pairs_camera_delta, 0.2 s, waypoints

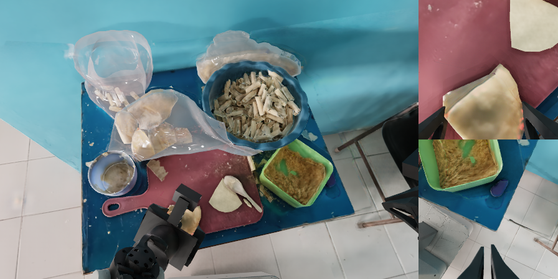R 318 115 439, -26 8 96, 81 -53 26, 7. L -60 175 532, 22 -5 98, 87 47 -17, 71. Camera 581, 3 -40 -91

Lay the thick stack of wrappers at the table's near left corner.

R: position x=+0 y=+0 z=+0 rotation rx=-0.2 ry=-0.2 rz=-0.1 grip=+1 | L: position x=-63 y=+4 z=-25 rotation rx=-0.8 ry=+4.2 rz=+9.3 grip=-14
